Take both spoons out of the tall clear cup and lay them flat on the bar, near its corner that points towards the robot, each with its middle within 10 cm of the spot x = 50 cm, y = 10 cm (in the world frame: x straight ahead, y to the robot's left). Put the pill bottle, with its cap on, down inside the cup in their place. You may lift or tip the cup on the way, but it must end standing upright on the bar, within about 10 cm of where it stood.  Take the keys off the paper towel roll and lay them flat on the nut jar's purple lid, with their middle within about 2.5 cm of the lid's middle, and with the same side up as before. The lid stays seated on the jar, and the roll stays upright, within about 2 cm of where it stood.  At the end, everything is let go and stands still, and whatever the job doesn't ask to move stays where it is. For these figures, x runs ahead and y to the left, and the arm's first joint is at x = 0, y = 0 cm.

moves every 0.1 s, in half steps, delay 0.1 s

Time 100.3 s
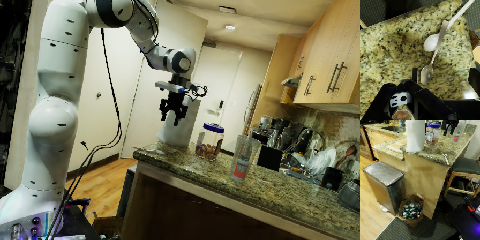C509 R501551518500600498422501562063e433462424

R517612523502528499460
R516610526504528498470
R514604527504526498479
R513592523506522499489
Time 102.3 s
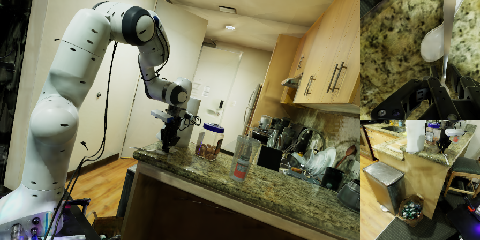C509 R504582523499600499440501580023e447466431

R501504502
hold
hold
hold
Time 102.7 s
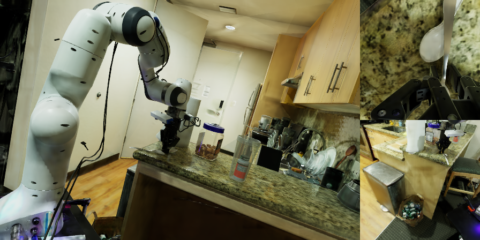C509 R504583523500600500440500580023e448467432

R500498500500500500476
R500498500500500500476
R500498500500500500480
R500500500500500500490
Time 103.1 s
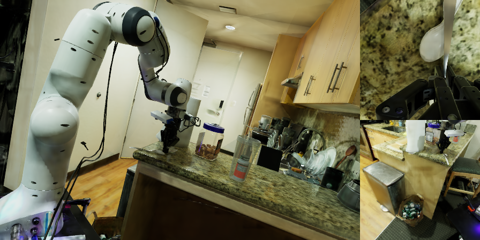C509 R504583523500600500440500580007e448467432

R500500500500500500493
R500500500500500500493
R500500500500500500493
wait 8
R500482500
R501464502
R504462505500514500493
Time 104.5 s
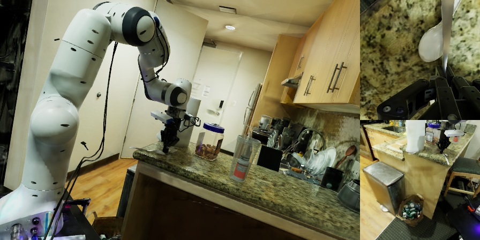C509 R504582523500600500440500580007e448467432

R504464505500526500493
R502474505499538503493
R500482504497544503493
R501492506498544505493
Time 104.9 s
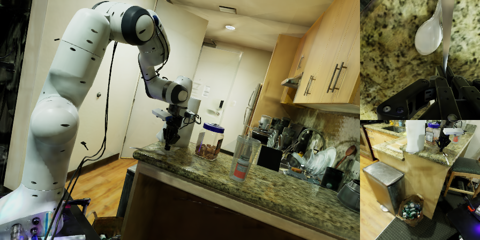C509 R506579525502600501453500588007e447466431

R501498506498540505493
R501506506498528505493
R498512505498516505493
R499516507498508505493
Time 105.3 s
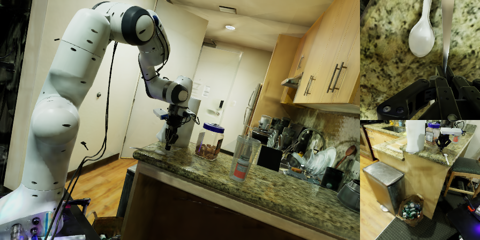C509 R506580525502600501468500595007e447467432

R501518506
R503514507
R504508509
R504504509
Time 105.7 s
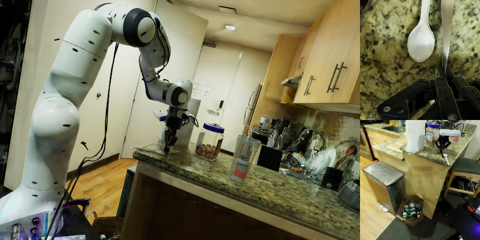C509 R505583525500600500469500595007e448467432

R504500509
R504498509
R506498508
R506500508
R504500505
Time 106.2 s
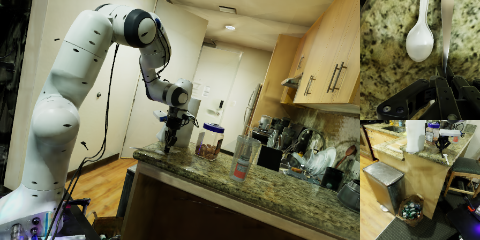C509 R506582525500600500469500595007e449467433

hold
hold
hold
hold
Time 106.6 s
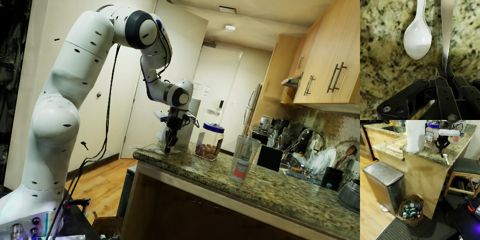C509 R506583526500600500469499595007e450468433

R497500497
R498500496
R498500496
R498500496
R498500496
R498500496
R498500496
R498500496
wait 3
R499500498500500500517
R499500498500500500517
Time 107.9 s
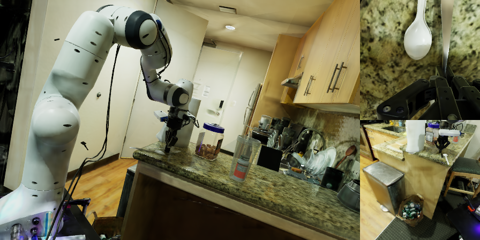C509 R506583526500600500469500595007e450468433

R499500498500500500516
R500500500500500500507
hold
hold
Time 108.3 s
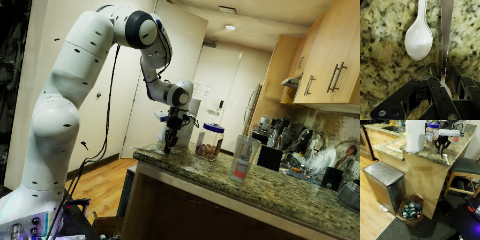C509 R506583526500600500469500595024e449467433

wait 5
R498468501
R498436501
R486404493500500500540
R472380486500500500540
R453370479501498502540
R441368472501498502540
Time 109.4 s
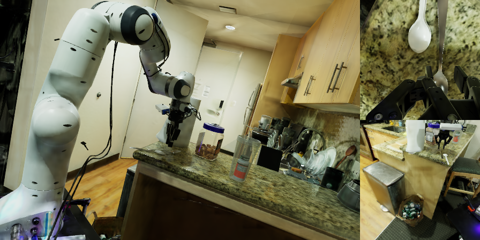C509 R505569525501600499471501596046e444465430

R433372469503496503540
R432376465503496503532
R448414473503494503523
R465452481502494504514
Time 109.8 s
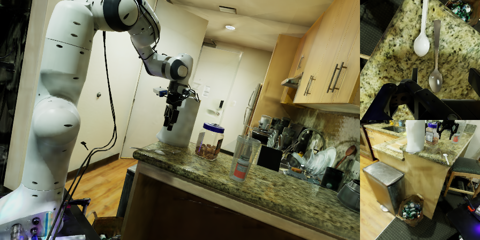C509 R498551521502600499471501596082e434462425

R479486488502494504500
R486506493501496506500
R487510495502496505500
R488508497502496505500
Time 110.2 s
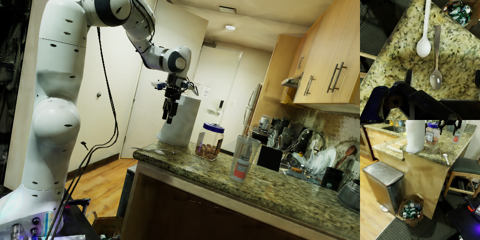C509 R496548520502600499471502596087e430461423

R493504499502496505500
hold
hold
hold
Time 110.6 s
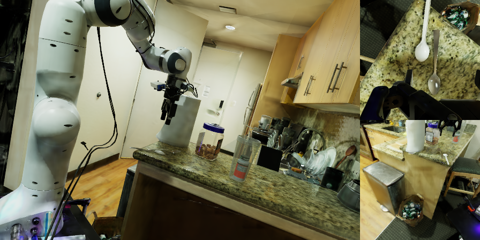C509 R495549520499600500469500595087e430461423

hold
hold
hold
hold
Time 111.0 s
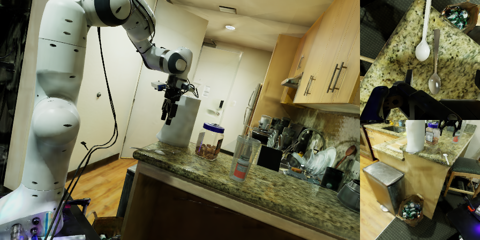C509 R495549520499600500469500595087e430461423

hold
hold
hold
hold
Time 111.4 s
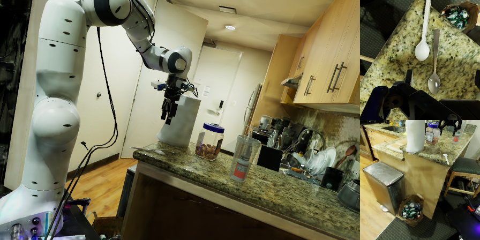C509 R495549520499600500469500595087e430461423

hold
hold
hold
hold
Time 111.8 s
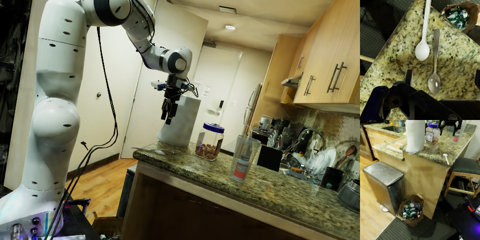C509 R495549520499600500469500595087e430461423

hold
hold
hold
hold
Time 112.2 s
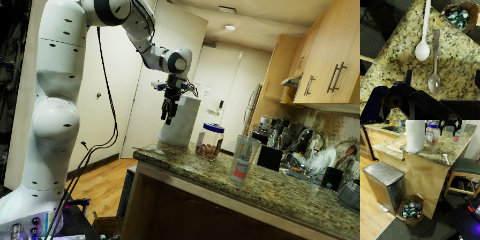C509 R495549520499600500469500595087e430461423

hold
hold
hold
hold
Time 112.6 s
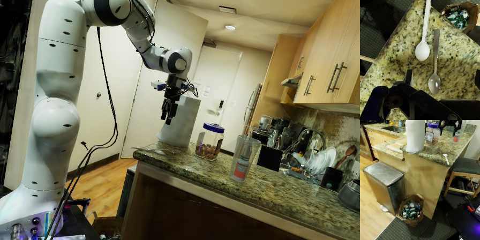C509 R495549520499600500469500595087e430461423

done
